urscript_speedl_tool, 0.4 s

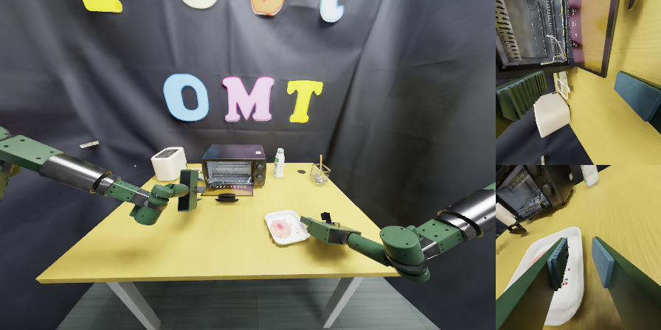R 234 446 400, -38 43 82, 90 39 21, 29. L -235 397 543, 1 58 82, 0 82 -58, 85. Base. Camera 491, 0 44 90, 100 0 0

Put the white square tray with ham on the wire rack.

speedl(in_tool([-0.054, 0.000, 0.028, 0.00, 0.00, 0.00]), a=5) # right
rq_move(190) # right
speedl(in_tool([-0.140, 0.002, 0.058, -0.01, -0.02, -0.02]), a=5) # left
rq_move(0) # left
set_base([0.000, 0.000, 0.010])
